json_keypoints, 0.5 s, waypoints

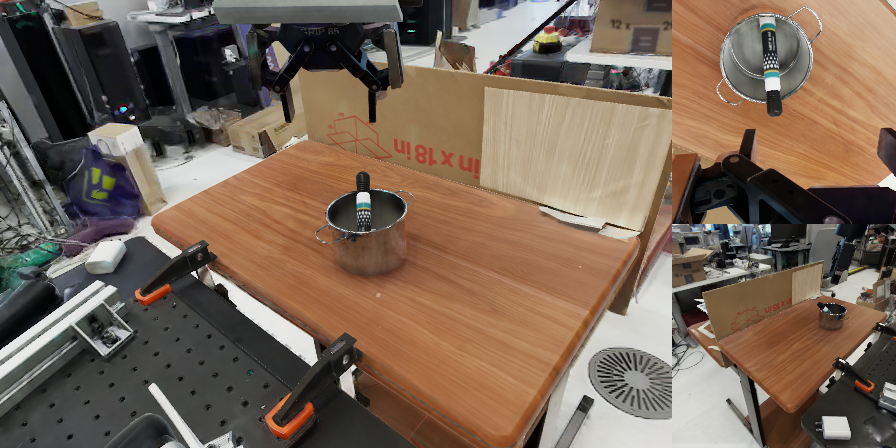R 491 10 176, 13 18 -97, -62 78 6, 87. Camera 174 -361 358, 53 65 -55, 72 -68 -12
{"arm": {"points": [475.1, -12.0, 292.9, 523.8, -32.1, 172.5, 457.3, 51.7, 179.3]}}

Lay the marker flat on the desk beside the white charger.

{"arm": {"points": [482.3, -15.4, 255.6, 540.6, -34.1, 139.3, 467.9, 44.6, 139.6]}}
